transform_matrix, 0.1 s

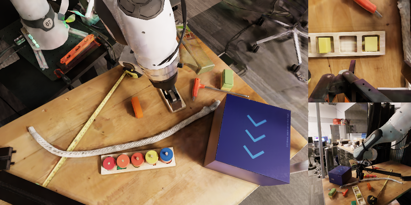R 608 55 89, 8 20 -98, 89 -45 -2, 69. Camera 765 -190 602, -30 34 -89, 75 66 0
matrix: 0.443 0.893 0.076 0.608 0.871 -0.449 0.198 0.055 0.211 -0.022 -0.977 0.089; gripper: 0.069

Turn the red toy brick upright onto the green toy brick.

matrix: 0.427 0.882 0.196 0.569 0.802 -0.470 0.369 0.017 0.418 0.000 -0.908 0.099; gripper: 0.081
